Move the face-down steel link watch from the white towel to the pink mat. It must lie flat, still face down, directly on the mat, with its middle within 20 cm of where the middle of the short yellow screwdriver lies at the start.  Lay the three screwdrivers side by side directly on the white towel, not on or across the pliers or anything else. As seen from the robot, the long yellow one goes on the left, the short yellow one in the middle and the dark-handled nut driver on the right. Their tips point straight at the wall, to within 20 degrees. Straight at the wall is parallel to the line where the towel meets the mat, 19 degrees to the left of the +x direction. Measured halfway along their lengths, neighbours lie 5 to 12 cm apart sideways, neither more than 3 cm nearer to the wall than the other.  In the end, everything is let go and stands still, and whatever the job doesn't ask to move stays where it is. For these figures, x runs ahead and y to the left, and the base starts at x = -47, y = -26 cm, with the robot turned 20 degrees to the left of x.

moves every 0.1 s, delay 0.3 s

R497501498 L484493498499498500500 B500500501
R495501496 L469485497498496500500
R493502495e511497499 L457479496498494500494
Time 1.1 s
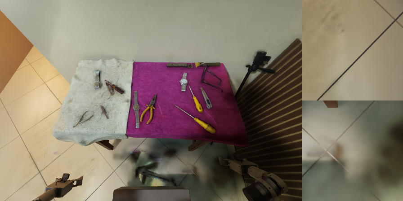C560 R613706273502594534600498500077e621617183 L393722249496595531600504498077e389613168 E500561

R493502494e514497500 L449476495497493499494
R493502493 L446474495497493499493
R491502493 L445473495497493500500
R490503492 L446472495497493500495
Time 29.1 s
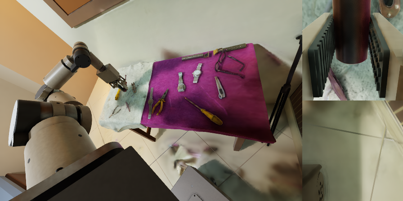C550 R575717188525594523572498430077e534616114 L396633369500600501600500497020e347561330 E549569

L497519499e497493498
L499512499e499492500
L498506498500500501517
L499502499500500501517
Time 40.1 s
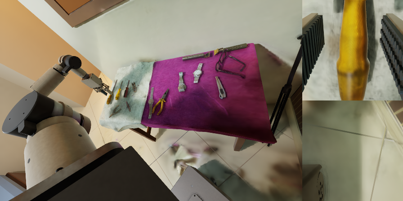C550 R567712190525594523572498430077e526612116 L351629378499600500599501487035e331552320 E549569

L493468503500500500519
L494477504500500500509
L498489503500500500505
L501498501
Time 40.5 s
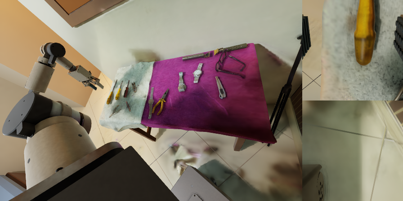C550 R567712190525594523572498430077e526612116 L348613379499600500599501487055e332553321 E549569

hold
hold
hold
hold
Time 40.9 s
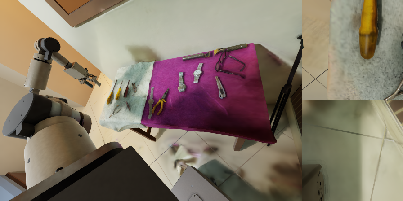C550 R567712190525594523572498430077e526612116 L347610380499600500599501487059e333554323 E549569

hold
hold
hold
hold
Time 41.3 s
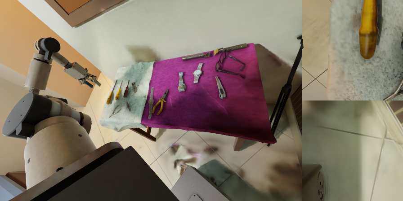C550 R567712190525594523572498430077e526612116 L347610380499600500599501487059e333554323 E549569

hold
hold
hold
hold
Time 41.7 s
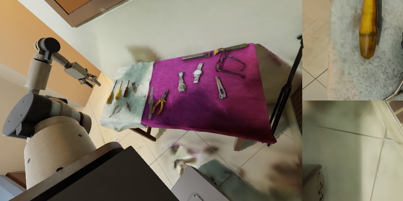C550 R567712190525594523572498430077e526612116 L347610380499600500599501487059e333554323 E549569

hold
hold
hold
hold
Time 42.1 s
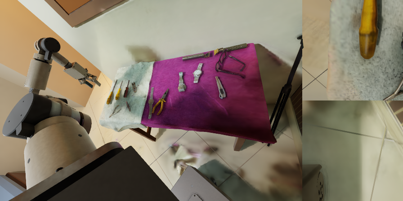C550 R567712190525594523572498430077e526612116 L347610380499600500599501487059e333554323 E549569

done
